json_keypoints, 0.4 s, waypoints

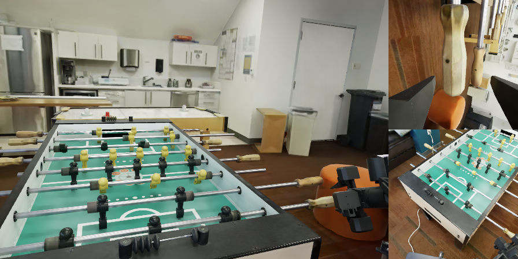R 345 -328 108, 70 -53 -48, 41 -26 87, 63. Camera 237 582 489, 59 -77 -22, -78 -62 6
{"arm": {"points": [260.9, -264.5, 166.3, 327.5, -317.2, 72.0, 361.6, -338.6, 144.3]}}

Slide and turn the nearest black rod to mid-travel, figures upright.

{"arm": {"points": [239.6, -251.1, 195.8, 304.1, -303.4, 98.1, 341.8, -326.2, 177.0]}}
